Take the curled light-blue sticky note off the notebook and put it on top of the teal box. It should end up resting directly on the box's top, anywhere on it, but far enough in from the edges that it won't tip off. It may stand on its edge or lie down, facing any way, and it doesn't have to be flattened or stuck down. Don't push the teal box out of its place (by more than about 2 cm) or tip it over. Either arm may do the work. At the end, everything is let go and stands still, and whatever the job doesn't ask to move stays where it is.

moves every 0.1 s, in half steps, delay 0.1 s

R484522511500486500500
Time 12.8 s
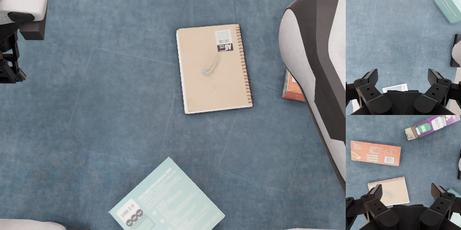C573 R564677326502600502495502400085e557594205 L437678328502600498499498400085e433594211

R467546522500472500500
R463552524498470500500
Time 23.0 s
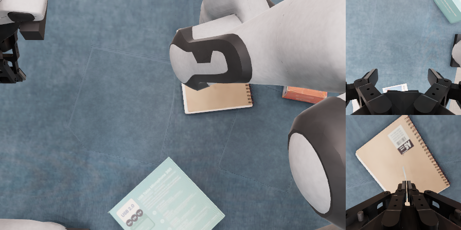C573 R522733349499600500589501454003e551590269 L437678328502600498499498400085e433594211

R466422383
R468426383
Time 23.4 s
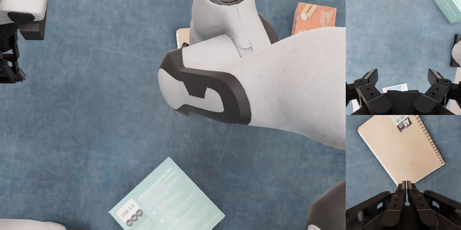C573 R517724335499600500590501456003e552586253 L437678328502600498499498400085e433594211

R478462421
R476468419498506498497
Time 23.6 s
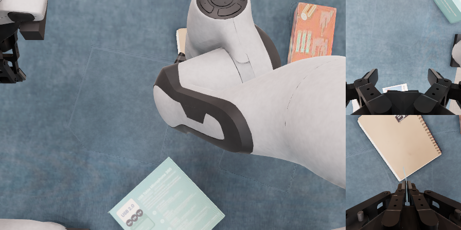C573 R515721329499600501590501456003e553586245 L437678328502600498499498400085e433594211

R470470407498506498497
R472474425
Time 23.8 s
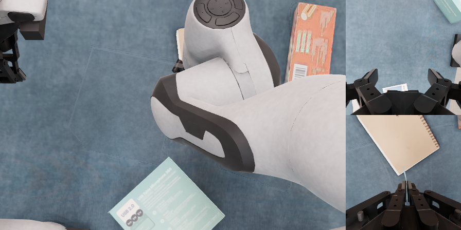C573 R514719324499600500590501456003e554586240 L437678328502600498499498400085e433594211

R472474419
R472474415
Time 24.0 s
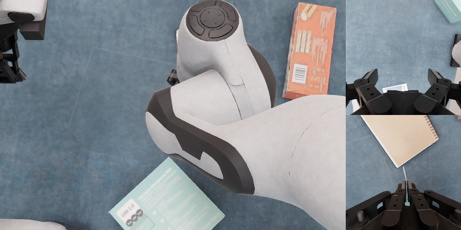C573 R512718319499600500590500456003e555586235 L437678328502600498499498400085e433594211

R469476403
R474478421
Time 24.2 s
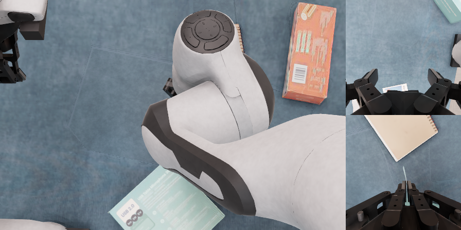C573 R510717314499600499590500455003e557586230 L437678328502600498499498400085e433594211

R474480417
R474484413
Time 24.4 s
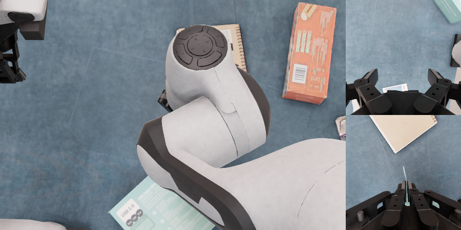C573 R508716308500600499590500455003e559587225 L437678328502600498499498400085e433594211

R469486403
R474488421
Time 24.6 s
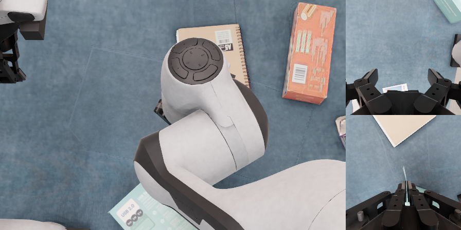C573 R506716303499600499589500455003e561588221 L437678328502600498499498400085e433594211

R474488417
R474490413
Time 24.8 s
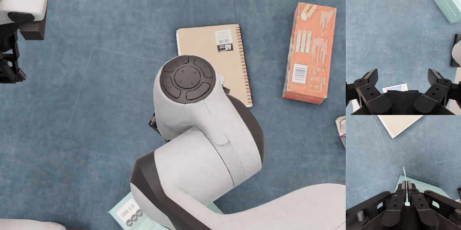C573 R504716297500600500589500455003e563589217 L437678328502600498499498400085e433594211

R469490403
R476490421
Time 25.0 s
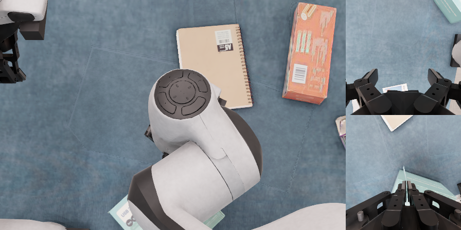C573 R502716292500600499589500455003e566590214 L437678328502600498499498400085e433594211

R474492419
R474494415
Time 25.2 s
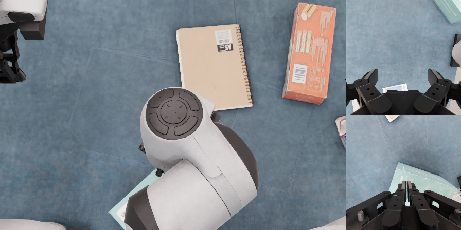C573 R500716286500600500589500455003e569592212 L437678328502600498499498400085e433594211

R472498409
R478496423e543522470
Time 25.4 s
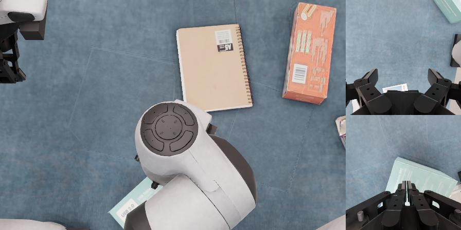C573 R498716281500600500589500455003e571593210 L437678328502600498499498400085e433594211

R483508435e527514483
R490518450
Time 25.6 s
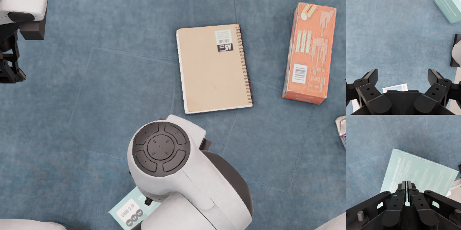C573 R496716276500600500589500455003e573594209 L437678328502600498499498400085e433594211

R492524458
R490526462
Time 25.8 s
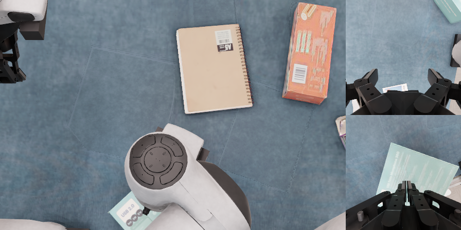C573 R495718273500600500589500455003e574594208 L437678328502600498499498400085e433594211

R488524467
R487524471
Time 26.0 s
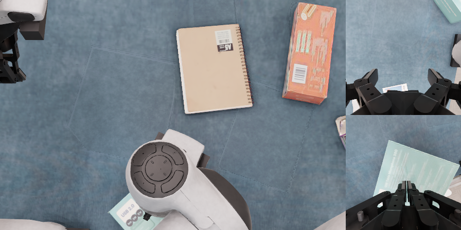C573 R496719272500600501589501455003e574595207 L437678328502600498499498400085e433594211

R487524475
R487526477
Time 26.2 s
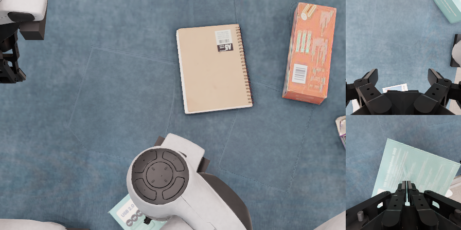C573 R496720271499600502589501455003e574594208 L437678328502600498499498400085e433594211

R487528477
R487530477e467482530
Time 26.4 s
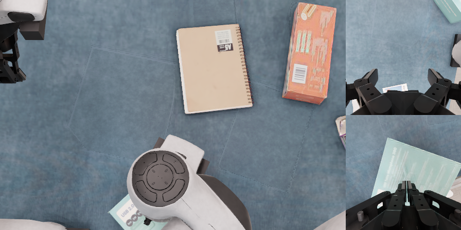C573 R495721271499600502589502455003e573594208 L437678328502600498499498400085e433594211

R489526476
R493520482
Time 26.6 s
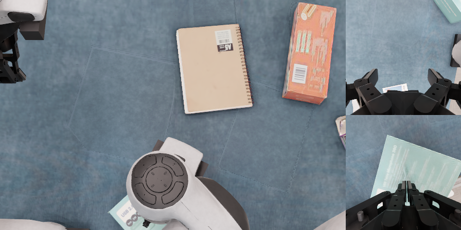C573 R495723270499600502589502455003e572593209 L437678328502600498499498400085e433594211

R495512488
R496510490
